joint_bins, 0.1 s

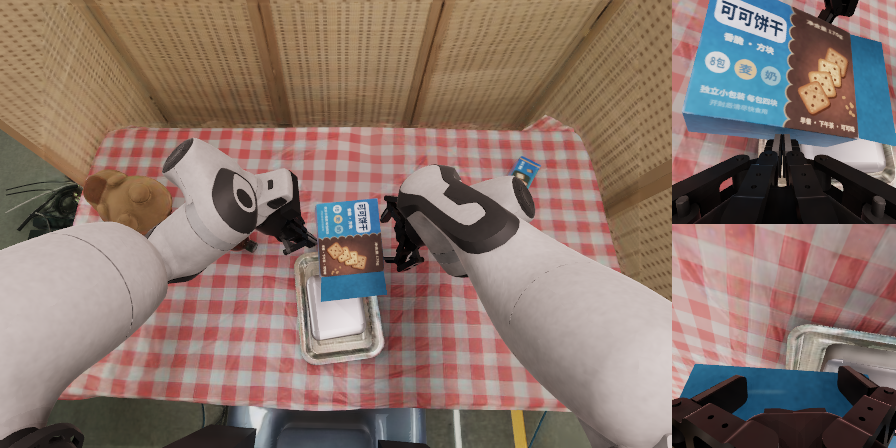R joints -2 18 7 -128 52 138 -10, 536 -122 112, 3 56 -83, -95 -24 -20, 85. L joints -13 16 1 -126 -50 131 55, 511 38 139, -9 -56 -82, -95 -20 25, 2. Camera 267 -36 884, 36 2 -93, 8 -100 0

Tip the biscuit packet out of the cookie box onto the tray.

126 126 126 125 126 126 127 254 126 127 126 126 126 131 127 1
